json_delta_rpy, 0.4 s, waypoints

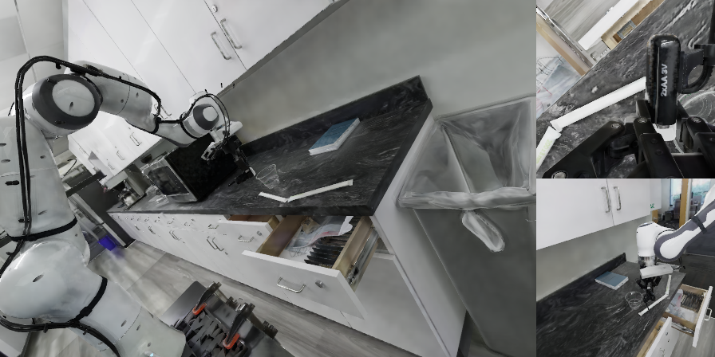R 599 183 126, -1 2 -100, 63 78 0, 26. Camera 120 -692 382, 50 81 -30, 62 -58 -53

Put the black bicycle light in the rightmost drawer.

{"arm": {"position": {"x": -92.0, "y": -138.6, "z": -26.4}, "rotation": {"roll": -0.9, "pitch": -0.6, "yaw": -29.0}, "grip": 0.00}}
